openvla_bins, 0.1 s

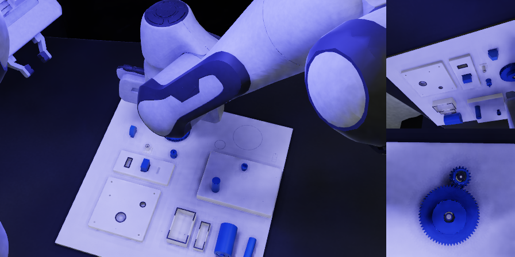R -41 -24 1040, 0 55 84, 96 24 -16, 47. L -279 -116 925, 56 74 36, 60 -67 43, 28. Camera 958, 0 -54 -84

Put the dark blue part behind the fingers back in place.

130 130 142 128 128 128 161 128 128 128 128 128 128 98
